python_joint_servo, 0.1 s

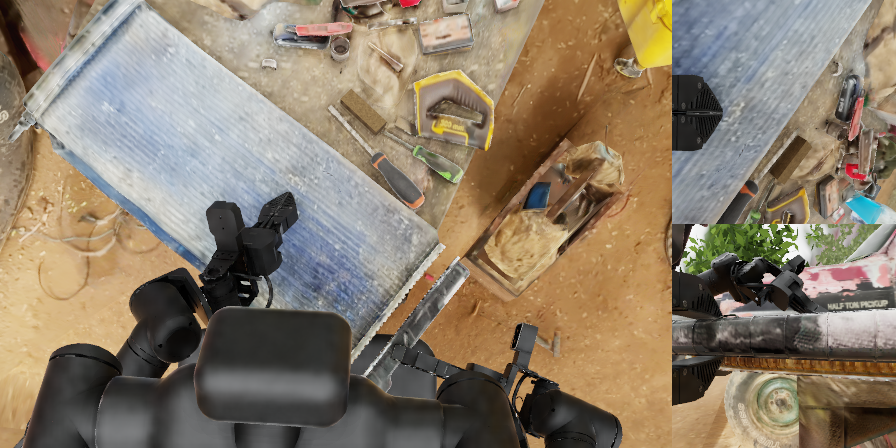R joints 49 -27 -16 -102 -58 55 74, 104 -171 41, 30 95 0, -1 1 -100, 38. L joints 21 22 -24 -135 50 39 40, 353 32 57, 69 -29 -66, -8 -94 33, 0. Camera 79 -70 1429, 17 1 -98, 5 -100 0
right.servo_j([0.849, -0.473, -0.273, -1.778, -1.012, 0.961, 1.283])
right.gripper.move(0.038)
left.servo_j([0.373, 0.380, -0.416, -2.357, 0.867, 0.674, 0.702])
left.gripper.move(0.000)

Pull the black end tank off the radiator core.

right.servo_j([0.883, -0.477, -0.307, -1.825, -1.035, 0.982, 1.268])
right.gripper.move(0.000)
left.servo_j([0.372, 0.381, -0.415, -2.352, 0.868, 0.684, 0.711])
